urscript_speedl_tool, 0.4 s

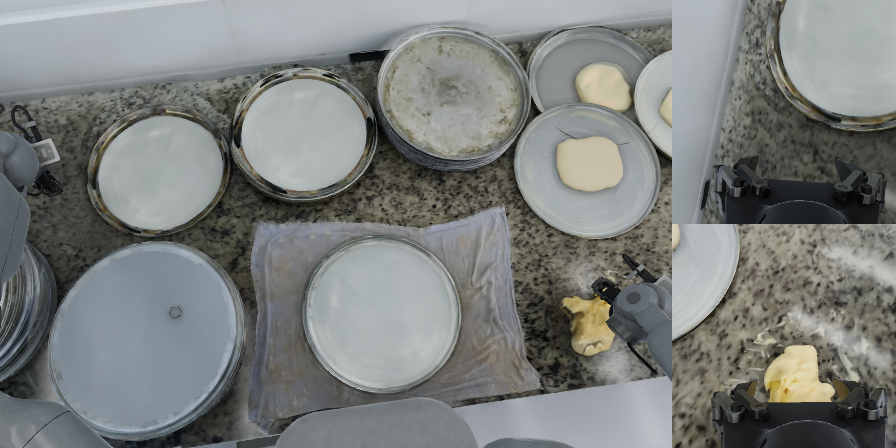R 605 1233 244, 28 93 25, 65 0 -76, 88. L -611 1121 523, -19 88 43, 35 47 -81, 89. Camera 1284, 0 95 33, 100 0 0

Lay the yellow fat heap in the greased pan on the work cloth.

speedl(in_tool([0.007, -0.002, 0.017, 0.00, 0.00, -0.01]), a=5) # right
rq_move(0) # right
speedl(in_tool([0.000, 0.000, 0.000, 0.00, 0.00, 0.00]), a=5) # left
rq_move(0) # left
